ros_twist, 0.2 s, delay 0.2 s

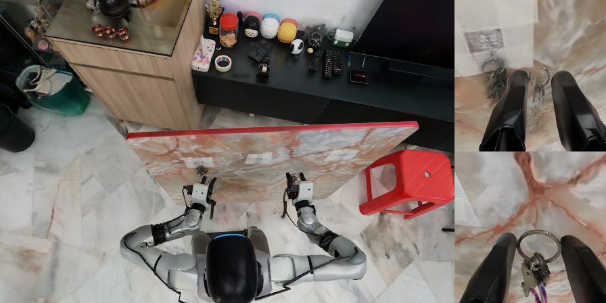R 297 -245 473, 94 3 -34, 3 -100 2, 33. L 305 70 472, 89 -28 -36, -29 -96 3, 17. Camera 53 17 1440, 35 -2 -94, -5 -100 0

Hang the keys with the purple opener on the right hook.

right_twist: {linear: {x: 0.012, y: -0.235, z: 0.020}, angular: {x: -0.01, y: 0.10, z: -0.20}}
right_gripper: {position: 0.023}
left_twist: {linear: {x: 0.005, y: -0.245, z: 0.014}, angular: {x: 0.05, y: 0.08, z: -0.16}}
left_gripper: {position: 0.002}
